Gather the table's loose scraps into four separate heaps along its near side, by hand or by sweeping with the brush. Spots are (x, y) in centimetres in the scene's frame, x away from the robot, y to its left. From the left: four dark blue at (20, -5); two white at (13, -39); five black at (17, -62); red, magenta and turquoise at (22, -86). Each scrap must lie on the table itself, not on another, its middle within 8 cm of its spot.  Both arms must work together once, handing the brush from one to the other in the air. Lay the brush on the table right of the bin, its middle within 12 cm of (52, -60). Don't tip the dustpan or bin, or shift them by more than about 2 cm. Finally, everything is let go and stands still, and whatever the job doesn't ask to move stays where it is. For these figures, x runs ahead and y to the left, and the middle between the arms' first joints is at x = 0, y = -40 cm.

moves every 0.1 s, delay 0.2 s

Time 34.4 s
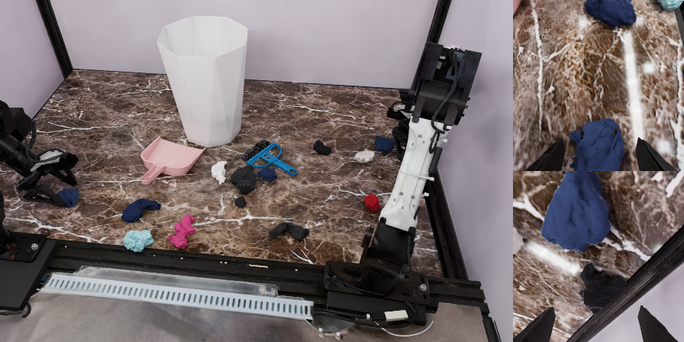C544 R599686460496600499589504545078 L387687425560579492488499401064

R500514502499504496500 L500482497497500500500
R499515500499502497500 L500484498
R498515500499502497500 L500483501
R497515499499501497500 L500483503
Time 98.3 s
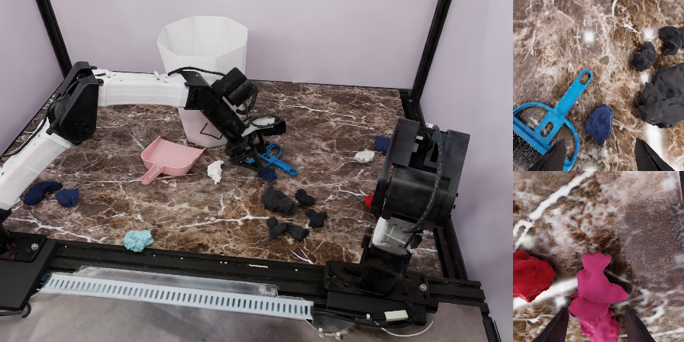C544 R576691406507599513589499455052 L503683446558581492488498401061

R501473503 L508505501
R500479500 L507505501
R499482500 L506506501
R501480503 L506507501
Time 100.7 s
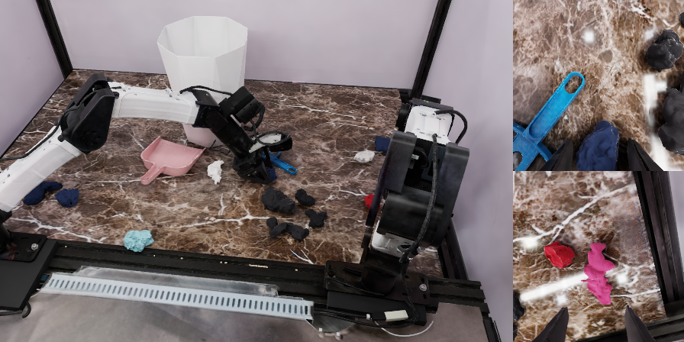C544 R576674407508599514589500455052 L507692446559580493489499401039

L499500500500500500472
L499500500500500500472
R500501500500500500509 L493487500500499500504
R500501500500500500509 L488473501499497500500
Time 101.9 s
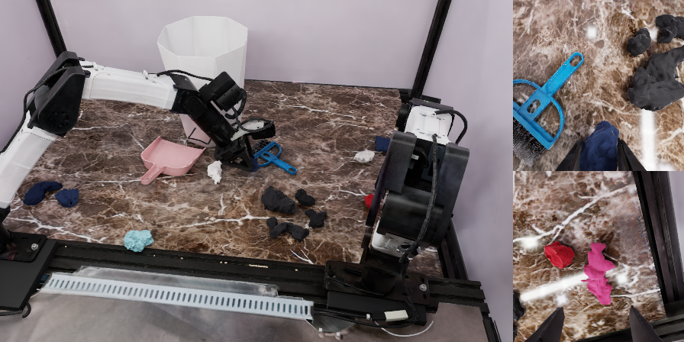C544 R576674407508599514589500455061 L494680443557582496497497400029

L454474511503489496500
L455475510503489495500
R498501506499503500500 L455476511503489495500
R497501513499505500500 L454478511504489495500
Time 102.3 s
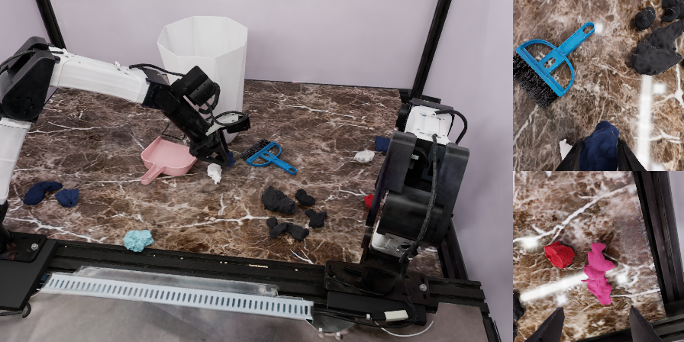C544 R576674407508599514589500455061 L479678444556583501506497400029

R496501519499506500500 L454480511503489496500
R498499526501508499500 L453483510503490496500
R502495532504509497500 L453483509503490496500
R503493535505509496500 L453486508503490496500
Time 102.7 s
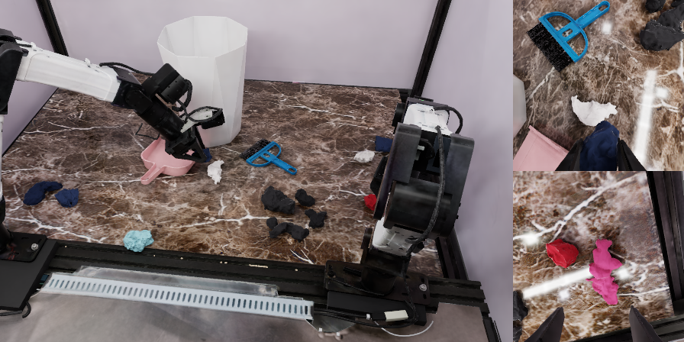C544 R573676407505599509588500453061 L465675445556583507516497401029

R503494535505510496500 L452487507503490497500
R503494535505510497500 L452487507503490497500
R503494534505510497500 L452488507503490497500
R502494534505510497500 L451490506502490497500
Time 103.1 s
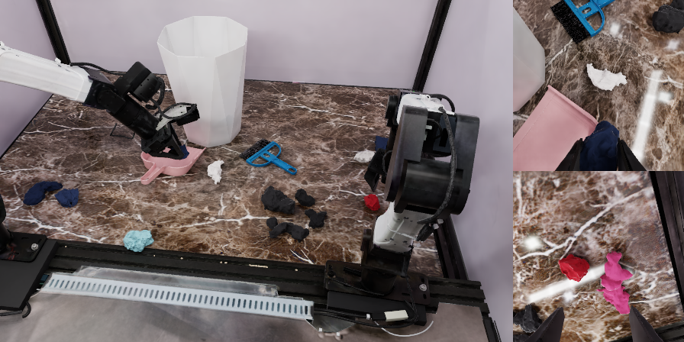C544 R572676414506599509585499447061 L451674447556582512525498403029

R501494535505509496500 L451491505502490498500
R501495534504509496500 L451493504502491498500
R501495535504509496500 L451494503502491498500
R502495534504509497500 L450496501501492499500
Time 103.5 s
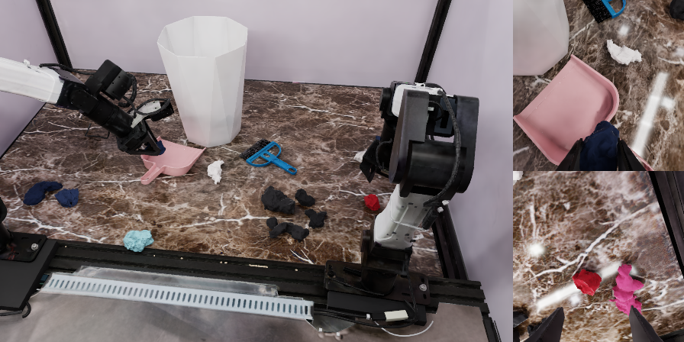C544 R571676421507599509581499441061 L436672448555581519535499406029

R501495534505509497500 L451497500501493499500
R501496533504509497500 L452497497500494499500
R500496534504509496500 L450500494499495500500
R500496533504509496500 L451502491498496501500
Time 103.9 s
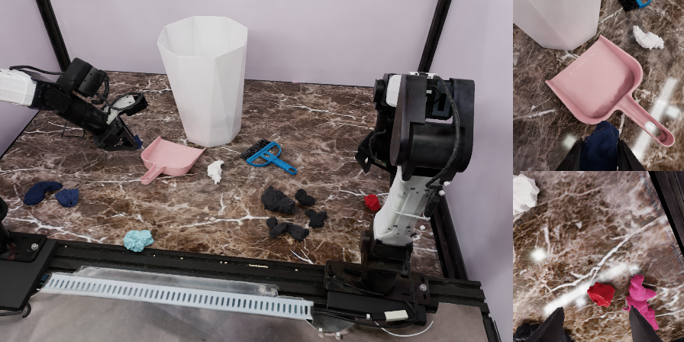C544 R570676428508599508576499435061 L422671451553580528546500411029

R500496533504509496500 L451504490498497501500
R500496533504509497500 L451505489498497501500
R500496533504509497500 L452506488497497500500
R500497532503508497500 L453508487497497500500
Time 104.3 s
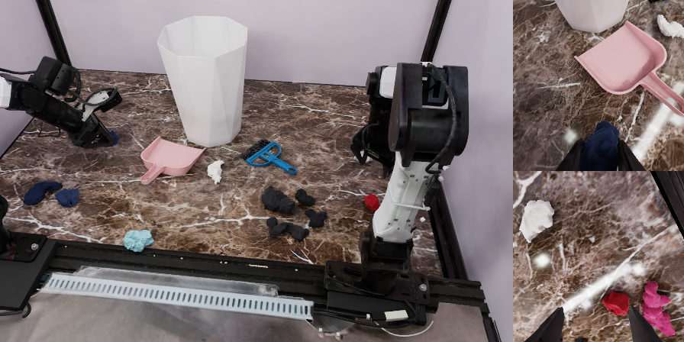C544 R569676435510599508571498430061 L407669453550579534555501417029

R499497531503508497500 L455511486497498500500
R499497531503508497500 L457514485497499500500
R499497530503508497500 L461522485497499500500
R499498529502509496500 L467527486497499499500
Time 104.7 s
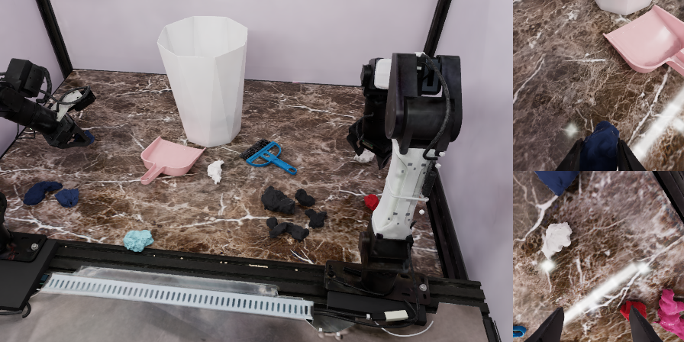C544 R568677443510599508566499425061 L391670454546579540564501423029

R499498528502508496500 L473530486498499498500
R500498520501506496500 L484521489
R500498515500505497500 L494520493501503498500
R501497512500505497500 L501520495502504498500
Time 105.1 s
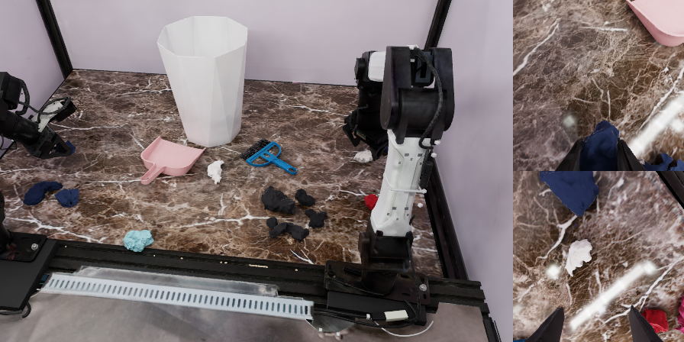C544 R567677451512599510561501421061 L379678452542581540570499428029

R501497514500505497500 L503522495501503498500
R500498513500504497500 L502521495501502498500
R500499511500503497500 L502516497501502498500
R501499509500502497500 L502513498502502498500
